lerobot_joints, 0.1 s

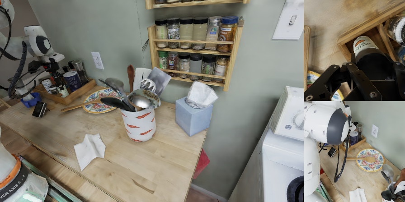R joints 17 20 23 -117 -10 134 73, 453 378 103, -3 0 -100, 47 88 -1, 49. Camera 36 -538 530, 68 43 -59, 47 -88 -9
{"j1.pos": 16.9, "j2.pos": 20.1, "j3.pos": 23.4, "j4.pos": -116.7, "j5.pos": -10.0, "j6.pos": 134.4, "j7.pos": 73.3, "grip.pos": 55}

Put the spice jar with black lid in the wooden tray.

{"j1.pos": 18.4, "j2.pos": 21.4, "j3.pos": 22.2, "j4.pos": -116.9, "j5.pos": -12.5, "j6.pos": 137.0, "j7.pos": 76.4, "grip.pos": 10}
